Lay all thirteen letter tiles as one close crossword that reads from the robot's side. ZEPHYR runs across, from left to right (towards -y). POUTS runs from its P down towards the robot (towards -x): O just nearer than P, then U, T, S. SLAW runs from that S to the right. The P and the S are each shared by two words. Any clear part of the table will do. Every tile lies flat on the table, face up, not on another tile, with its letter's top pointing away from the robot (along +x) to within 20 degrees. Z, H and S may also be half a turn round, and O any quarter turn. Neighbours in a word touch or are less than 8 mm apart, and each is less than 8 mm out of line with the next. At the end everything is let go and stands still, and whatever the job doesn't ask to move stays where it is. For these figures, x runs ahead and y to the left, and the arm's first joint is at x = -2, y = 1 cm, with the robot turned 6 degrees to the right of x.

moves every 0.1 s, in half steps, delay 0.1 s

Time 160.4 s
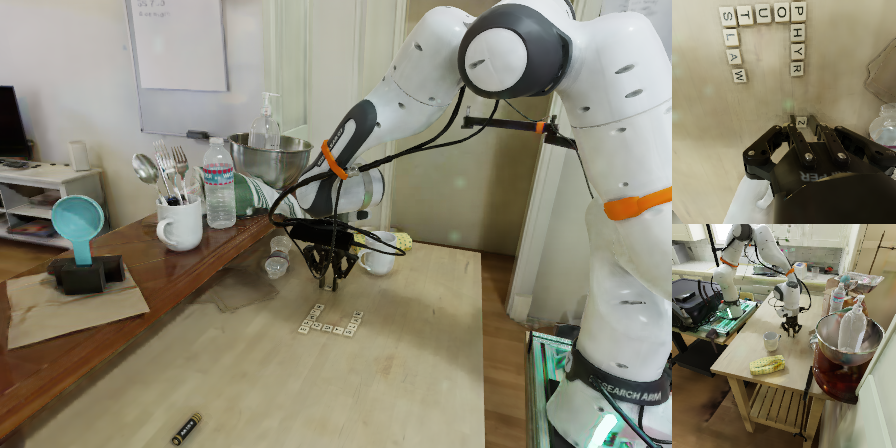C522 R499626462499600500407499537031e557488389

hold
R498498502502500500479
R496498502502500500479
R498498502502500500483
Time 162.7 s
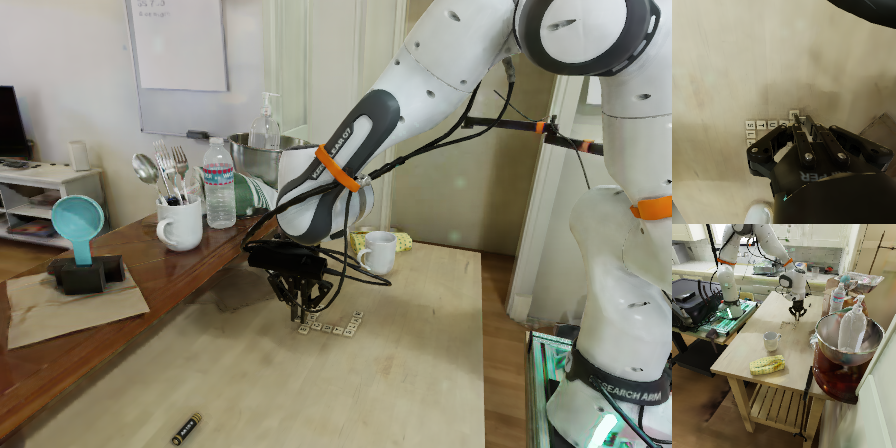C522 R483621417499600499405499530017e562481373

R510512465502502500490
R513512487
R514510497
R512510499
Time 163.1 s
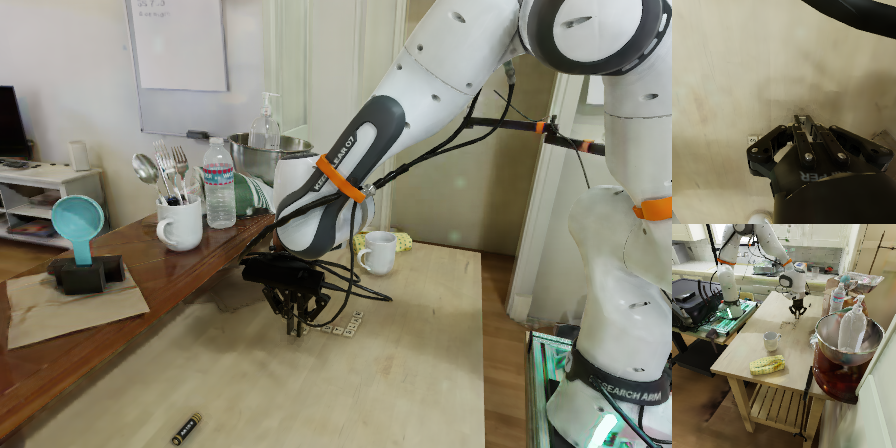C522 R483623413499600500404499529017e562481371

R510512499
R508512500
R508512500
R508510500
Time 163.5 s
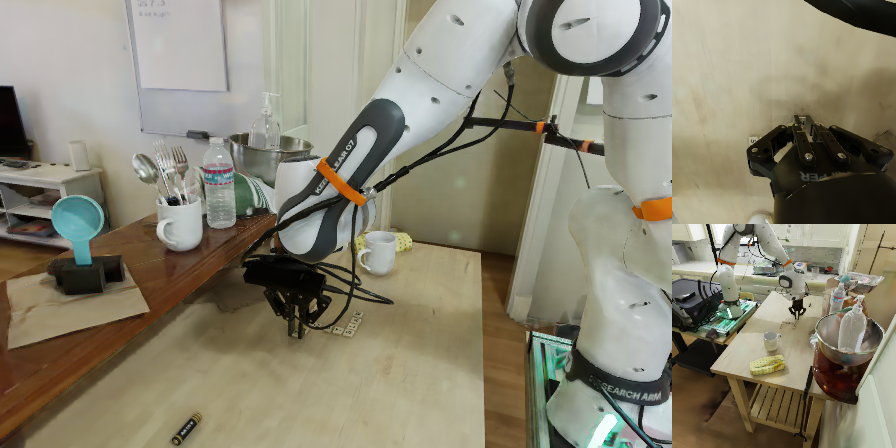C522 R483624413499600500404499529017e562482371

R506510500
R506508500
R506506500
R506504500
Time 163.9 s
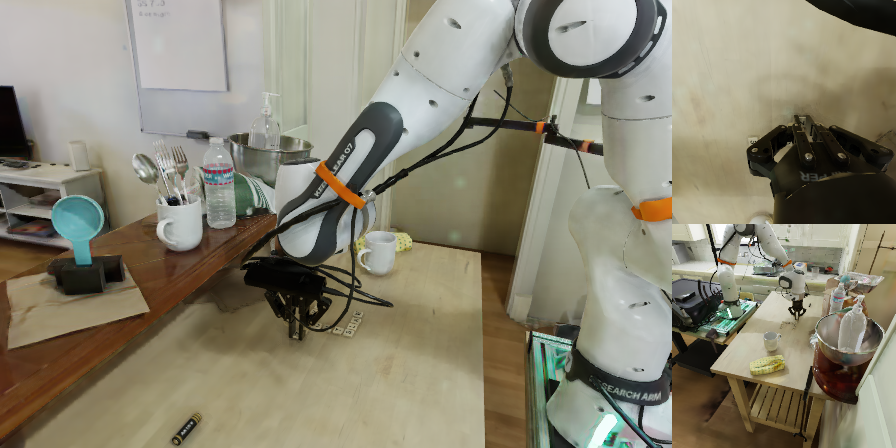C522 R483625414499600501404499529017e561482371

R506504498
R504502498
R504502498
hold
